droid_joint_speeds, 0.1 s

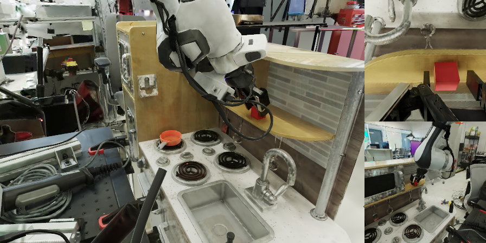R joints -1 36 9 -120 24 191 -25, 704 54 271, 57 7 -82, -11 99 1, 53. Camera 295 -485 534, 31 85 -42, 94 -34 0

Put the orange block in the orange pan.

[0.00, 0.00, 0.00, 0.00, 0.00, 0.00, 0.00, 0.41]
